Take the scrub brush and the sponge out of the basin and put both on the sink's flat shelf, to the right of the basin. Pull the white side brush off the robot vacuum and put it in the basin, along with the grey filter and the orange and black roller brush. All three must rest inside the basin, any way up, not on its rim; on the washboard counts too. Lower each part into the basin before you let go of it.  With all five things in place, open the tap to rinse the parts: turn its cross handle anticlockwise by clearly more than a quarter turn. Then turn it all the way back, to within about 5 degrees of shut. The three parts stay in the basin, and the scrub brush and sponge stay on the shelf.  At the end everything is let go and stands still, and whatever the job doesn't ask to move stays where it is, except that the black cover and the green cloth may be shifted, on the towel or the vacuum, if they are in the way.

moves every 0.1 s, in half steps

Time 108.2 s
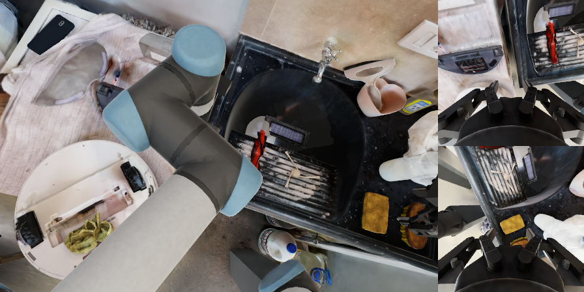C575 R629645246500600500563500577074 L499653290495599487587498451060

L498496502
hold
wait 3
R503494512
R507480544500496498500
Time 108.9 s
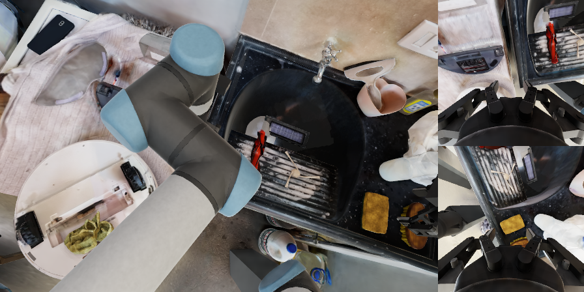C575 R630644246500600500563500577074 L499652290495599487587498451060

R513460593500490496500
R514440657500486494500
R505428722501480492500
R501442693502484494500
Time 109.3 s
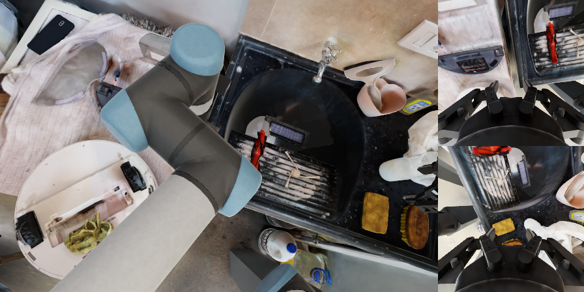C575 R631638262502600500559499580074 L499652290495599487587498451060

R478444738502480494500
R445454777503478492500
R445466729502482494500
R408476766504480494500
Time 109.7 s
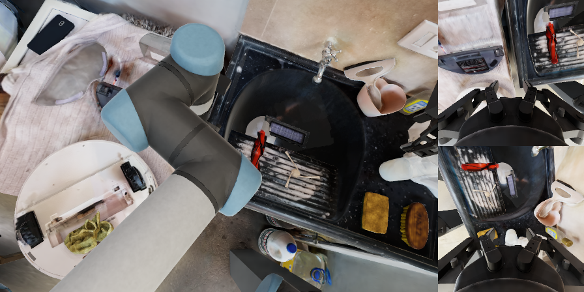C575 R627632291505600501553496585074 L499652290495599487587498451060

R423488696504486496500
R387498725504482494500
R352508740506482494500
R373510694504484496500
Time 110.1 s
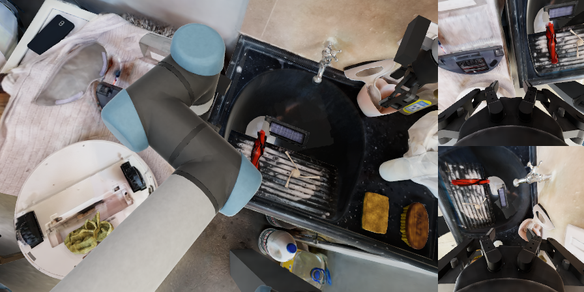C575 R615631317507600503546494588074 L499652290495599487587498451060

R352518694504484496500
R353524670504486496500
R372524638504488496500
R405518598504492498500
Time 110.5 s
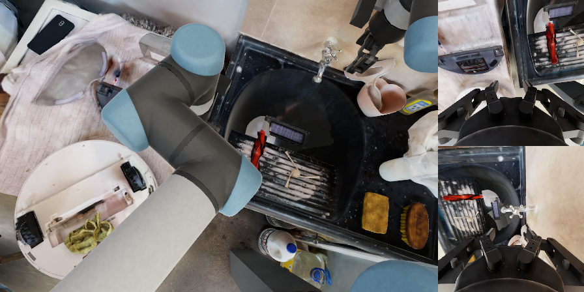C575 R599633338508600506541492591074 L499652290495599487587498451060

R438512559
R466508533
R483504517
R493502509
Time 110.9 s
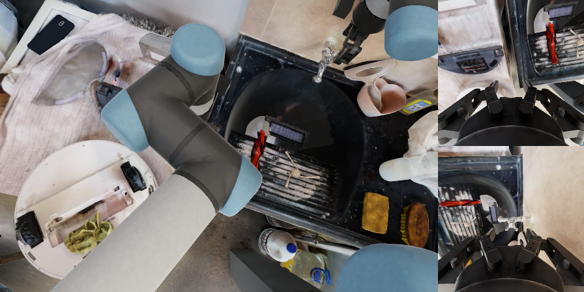C575 R593634343508599506540491591074 L499652290495599487587498451060

R496502506
R498502504
hold
hold
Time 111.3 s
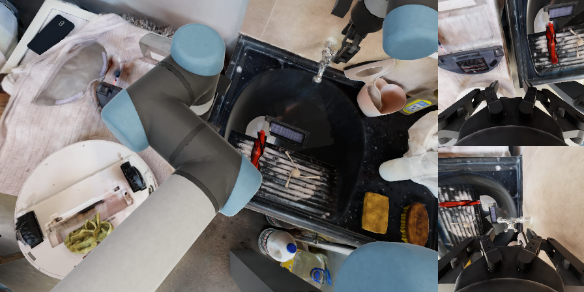C575 R593635344508599507539490591074 L499652290495599487587498451060

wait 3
R500518502
R499554508
R497572510
R497566508
R496550504
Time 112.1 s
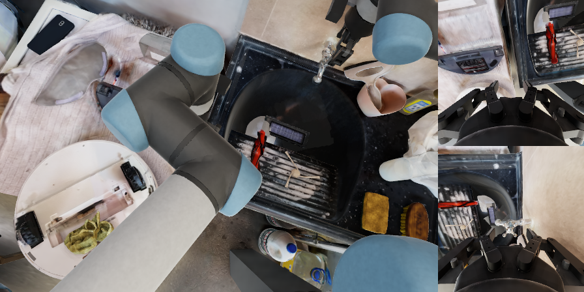C575 R593641345509599507539490591074 L499652290495599487587498451060

R498532500
R498518498
R500510498
R500504498
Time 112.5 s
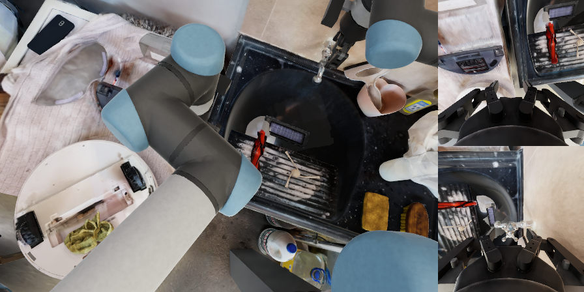C575 R593644345508599507539490591074 L499652290495599487587498451060

hold
R500496498
R500496498
R500496498
R500494500
R500494500
R500494500
R500494502
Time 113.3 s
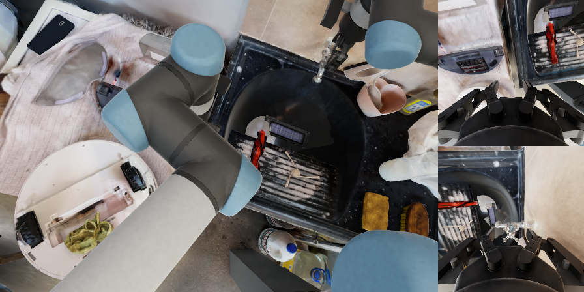C575 R592645345508599506539491591074 L499652290495599487587498451060

R500494502
R500494502
R500496502
hold
hold
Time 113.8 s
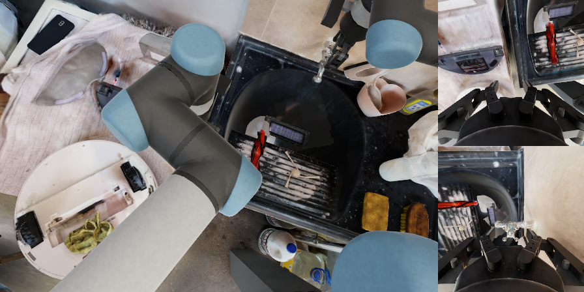C575 R593644345508599507539491591074 L499652290495599487587498451060

R500500500500502500463
R500500500500502500463
R500500500500502500463
hold
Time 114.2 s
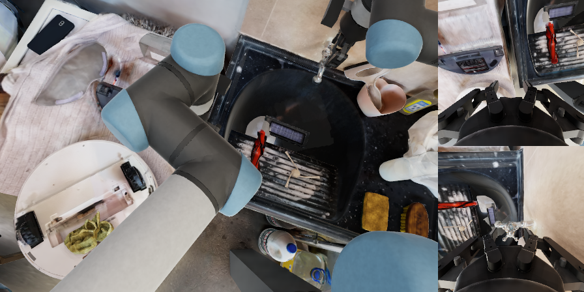C575 R593644345509599507540490591056 L499652290495599487587498451060

R500500500498480498473
R500500500496460496488
R500500500492422495500
R500500500489388493500
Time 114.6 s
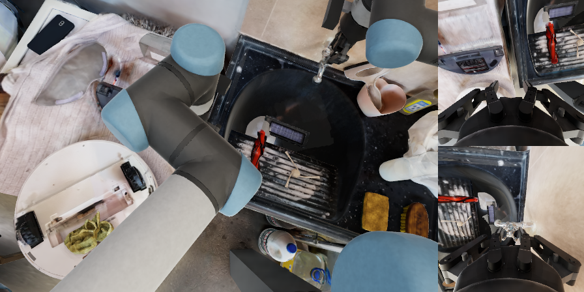C575 R593644345509599507531491595037 L499652290495599487587498451060

R500502500487358491500
R500504500485336489500
R500504500483322489500
R500504500483314487500
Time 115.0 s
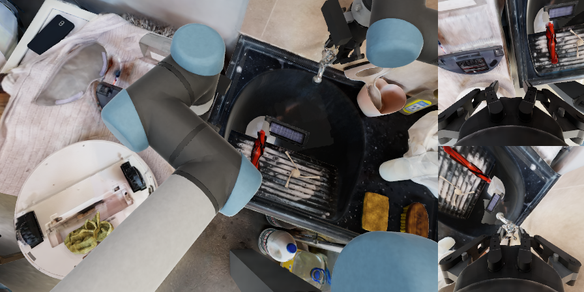C575 R593643345509599507465497594037 L499652290495599487587498451060

R500504498483308487500
R500504498481302487500
R500504498481296487500
R500504498481290487500
